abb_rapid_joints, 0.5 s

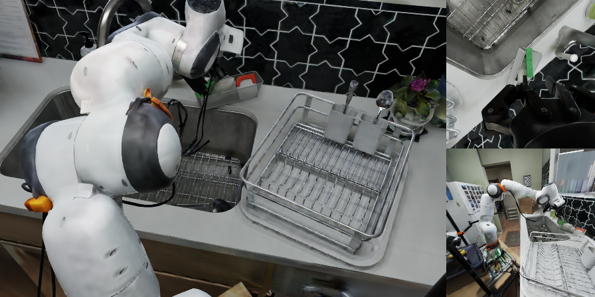R joints 2 20 -46 -101 30 142 27, 469 581 179, 25 41 -88, -12 91 39, 42. Camera 1 -210 848, 37 57 -73, 84 -55 0
MoveAbsJ [1.5,20.3,-46.3,-100.8,30.2,141.9,27.0], vmax, fine, tool0;
g_MoveTo 42.3;

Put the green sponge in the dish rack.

MoveAbsJ [2.7,22.0,-47.8,-99.3,29.1,140.5,29.8], vmax, fine, tool0;
g_MoveTo 41.8;
